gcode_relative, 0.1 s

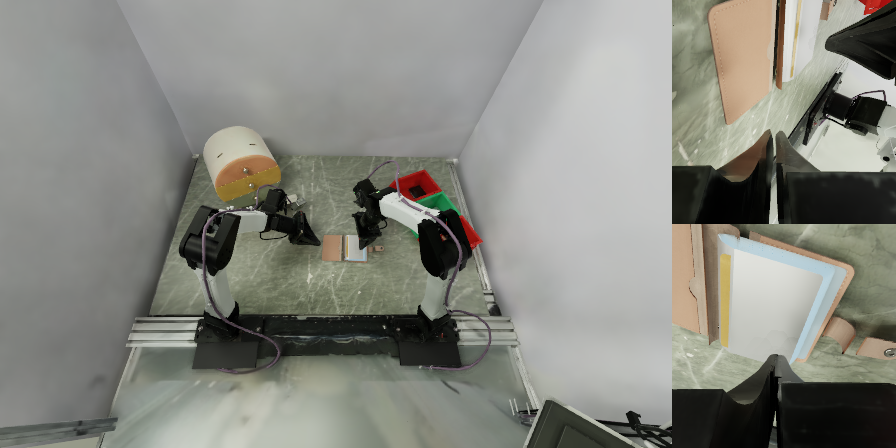R 281 -112 50, 4 21 -98, 18 -96 -20, 0. L 287 45 63, 4 -87 -50, 5 -49 87, 0. Camera -188 9 956, 52 -3 -85, -1 -100 3

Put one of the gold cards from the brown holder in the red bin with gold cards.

T1 G91 G1 X-0.7 Y-0.3 Z-2.0 A0.0 B0.2 C-1.0 S0.0
T2 G91 G1 X2.1 Y-6.2 Z-3.5 A0.0 B-0.3 C-0.6 S0.0
